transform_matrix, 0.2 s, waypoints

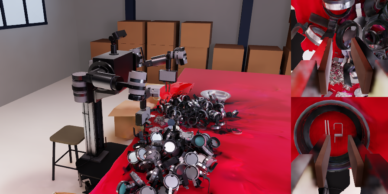R 310 -219 32, 0 0 -100, -8 -100 0, 16. L 352 236 195, 0 0 -100, 100 0 0, 17. Camera 856 -1677 856, -32 88 -34, 94 34 0
right matrix: 0.996 -0.084 0.004 0.310 -0.084 -0.996 -0.002 -0.219 0.005 0.002 -1.000 0.032; gripper: 0.016
left matrix: 0.000 1.000 0.001 0.352 1.000 0.000 -0.001 0.236 -0.001 0.001 -1.000 0.195; gripper: 0.017

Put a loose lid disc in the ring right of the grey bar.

right matrix: 0.997 -0.082 0.006 0.310 -0.082 -0.997 0.003 -0.219 0.006 -0.004 -1.000 0.056; gripper: 0.022
left matrix: -0.001 1.000 -0.001 0.353 1.000 0.001 -0.002 0.235 -0.002 -0.001 -1.000 0.194; gripper: 0.018
